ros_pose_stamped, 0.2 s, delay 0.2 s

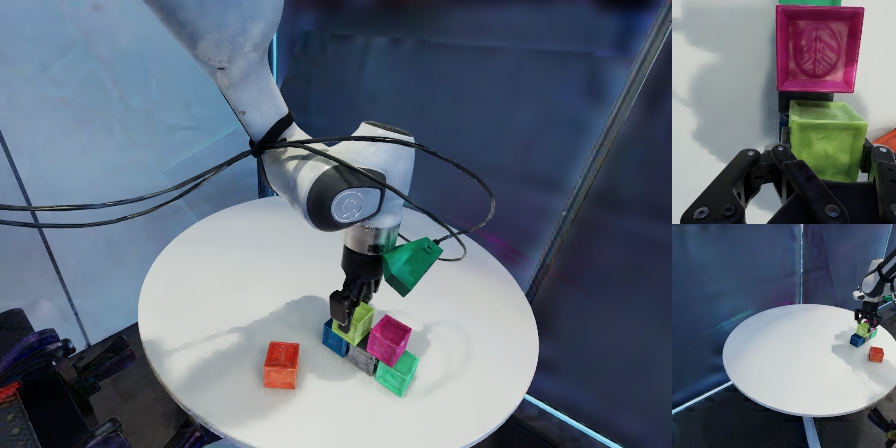R 560 -224 92, -2 1 -100, -100 -1 2, 54. Camera 189 -421 509, 73 50 -47, 60 -79 9
pose: {position: {x: 0.5604, y: -0.2245, z: 0.0918}, orientation: {x: 0.709, y: -0.705, z: -0.010, w: 0.001}}
gripper: {position: 0.0542}

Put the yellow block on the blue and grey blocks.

pose: {position: {x: 0.5693, y: -0.2322, z: 0.0838}, orientation: {x: 0.711, y: -0.703, z: -0.002, w: 0.002}}
gripper: {position: 0.0136}
